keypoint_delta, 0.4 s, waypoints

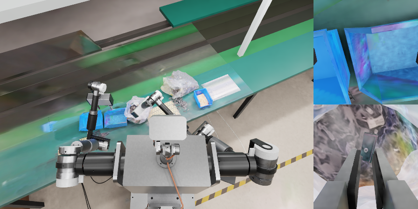R -155 1184 649, -36 88 32, 61 -4 79, 9. L -382 1159 648, 1 100 4, 100 -1 -2, 82. Camera 1291, -1 86 50, 100 1 0

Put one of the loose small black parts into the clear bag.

R500500500487501484513499516
